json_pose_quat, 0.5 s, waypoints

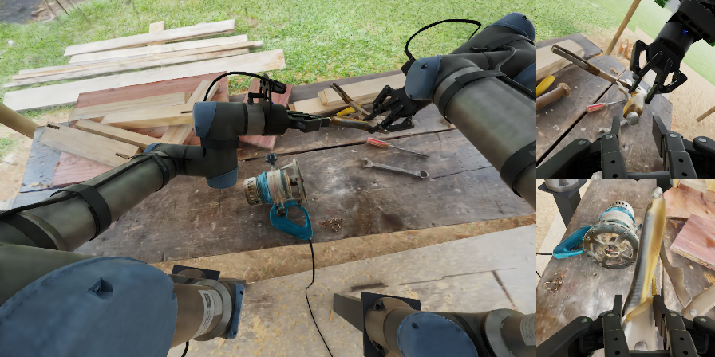R 516 -198 247, -23 67 -70, 93 37 5, 33. L 480 -55 300, 34 -86 -37, -69 -50 52, 34. Camera 86 -8 784, 40 14 -91, 13 -99 -9
{"right": {"position": [0.516, -0.198, 0.247], "rotation": [0.305, -0.510, -0.769, -0.235], "gripper": 0.033}, "left": {"position": [0.480, -0.055, 0.300], "rotation": [0.436, 0.793, -0.241, 0.350], "gripper": 0.034}}

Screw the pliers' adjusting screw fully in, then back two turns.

{"right": {"gripper": 0.000}, "left": {"position": [0.487, -0.065, 0.294], "gripper": 0.033}}
